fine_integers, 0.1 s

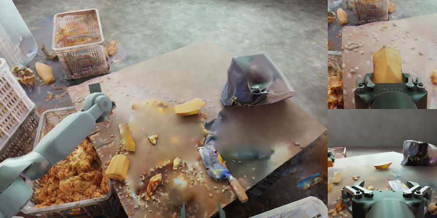R 426 -202 166, 96 16 -23, 17 -99 1, 102. L 812 286 59, 58 30 -75, 46 -89 1, 67. Camera 187 -134 866, 63 13 -76, 20 -98 0
42559,-20164,16634,-23843,-2154,-18856,10180,81170,28636,5864,-27175,-6728,-10180,6706

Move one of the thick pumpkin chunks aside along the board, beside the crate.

42559,-20164,16634,-23843,-2154,-18856,10180,82049,28468,5273,-27210,-6474,-10201,2667
